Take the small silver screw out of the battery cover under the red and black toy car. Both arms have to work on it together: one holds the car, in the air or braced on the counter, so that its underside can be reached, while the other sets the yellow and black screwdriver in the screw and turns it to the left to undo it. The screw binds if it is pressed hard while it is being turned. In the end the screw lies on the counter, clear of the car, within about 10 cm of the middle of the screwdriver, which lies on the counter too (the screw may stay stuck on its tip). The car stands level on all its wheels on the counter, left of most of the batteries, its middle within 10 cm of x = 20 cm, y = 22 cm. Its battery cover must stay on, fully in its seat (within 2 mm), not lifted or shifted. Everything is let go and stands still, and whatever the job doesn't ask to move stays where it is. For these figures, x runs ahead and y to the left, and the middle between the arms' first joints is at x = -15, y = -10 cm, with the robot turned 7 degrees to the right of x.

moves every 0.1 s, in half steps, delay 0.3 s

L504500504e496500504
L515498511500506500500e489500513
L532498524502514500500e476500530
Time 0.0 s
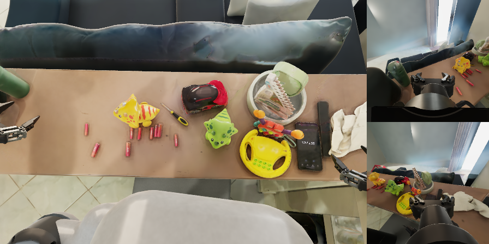C574 R612675282478558579596500526090e588641140 L389673310538557573588502452089e376644171

L546496535504520500500e465498544
L561494544504524500500e456496559
L577492549504528500500e449494575
L592492552504534500500e446490590
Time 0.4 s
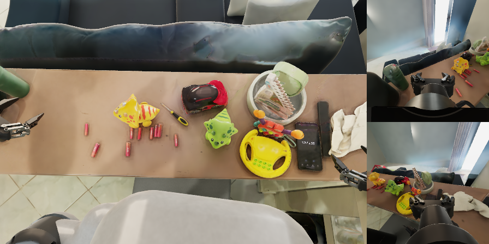C574 R612675282478558579596500526090e588641140 L393673313542557571585503447089e372644175

L603492552504538500500e444484604
L613492549504542502500e447476618
L623492542502544504500e454468629
L631494536503546508500e463460639
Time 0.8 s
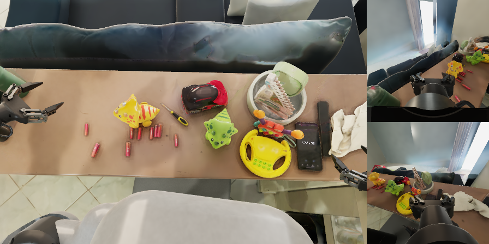C574 R612675282478558579596500526090e588641140 L410671323557555562571505430089e363642191

L634498528503548510500e473452646
L633504516501548512500e487442649
L631508506501548514500e502432650
L628514496501550516500e518426649
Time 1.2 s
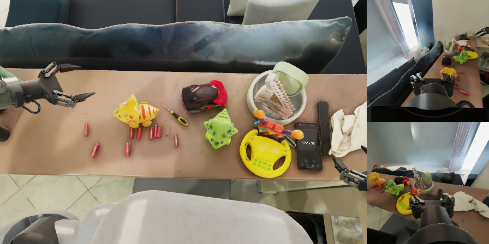C574 R612675282478558579596500526090e588641140 L436669331571556542545509411089e354635217

L620520488501548518500e533418646
L605524483502546524500e551408637
L595528478502544526500e564406628
L585532475502542526500e579406615
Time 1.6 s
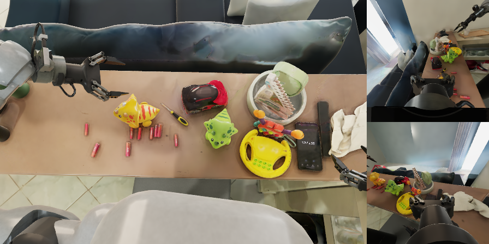C574 R612675282478558579596500526090e588641140 L463671331576563516511513401089e356621248

L568538474502540528500e589406601
L554540474502536530500e598410588
L543538479504534530500e603414572
L533536482506532528500e606420557
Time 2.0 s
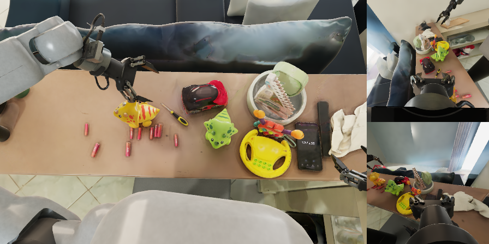C574 R612675282478558579596500526090e588641140 L482677326565576495477513403089e369602273

L523534486506528528500e605426543
L513532489506524526500e602434532
L508528494506522524500e594444522
L502524498505518522500e585454515
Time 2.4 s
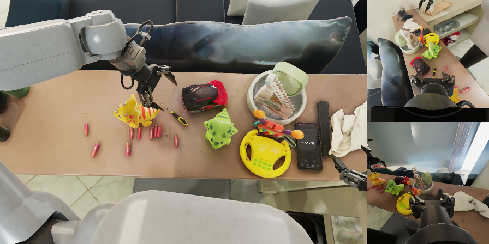C574 R612675282478558579596500526090e588641140 L491685321546587483452508412089e390585287

L502518500505514520500e575462509
L498514502505512516500e560472504
L498510502503508510500e544480501
L496506502502504506500e524488500
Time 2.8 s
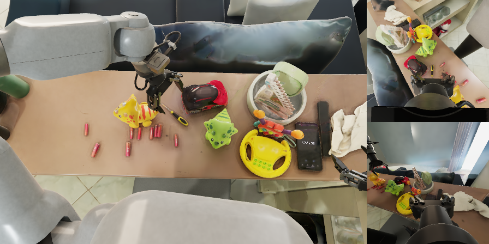C574 R612675282478558579596500526090e588641140 L493690319528594481439502421089e408575292

Le510496499
hold
hold
hold
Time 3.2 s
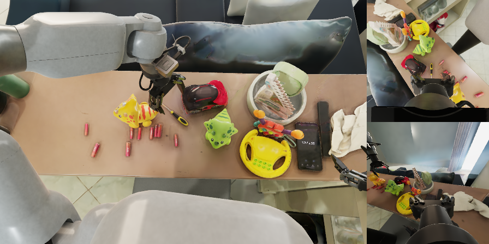C574 R612675282478558579596500526090e588641140 L492692319521596482435500424089e416571292

hold
L500504500500500500460
L500508500500500500460
L500510500498500502460
L500510498498500502469
L500510500500500500481
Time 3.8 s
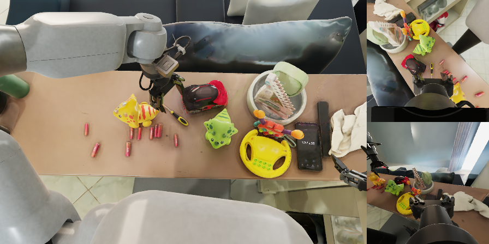C574 R612675282478558579596500526090e588641140 L492692320521596482435500424069e416571292

L500510500500500500491
L498512498
L498512500e493514508
L500512500e493514508
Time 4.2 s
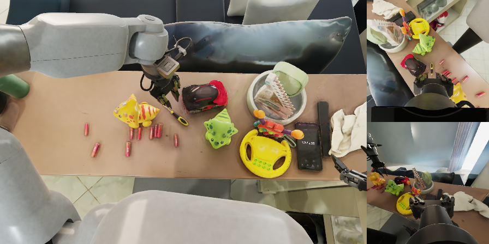C574 R612675282478558579596500526090e588641140 L493694320521596482435500424030e417572293

L502510500
L502508500
L500508502
L500510500
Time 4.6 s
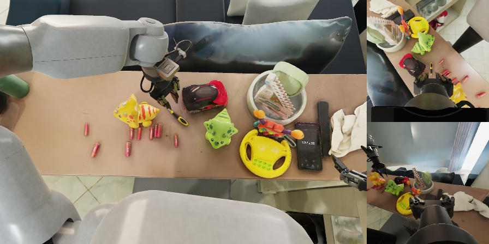C574 R612675282478558579596500526090e588641140 L492696319520596481435499424029e416573294

L500512500
L498510500
L498510500
L500510500
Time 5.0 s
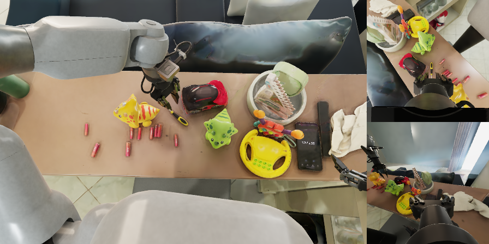C574 R612675282478558579596500526090e588641140 L492697320520596482435499424029e416574295

L500512500
L500512500
L498512500
L500510500
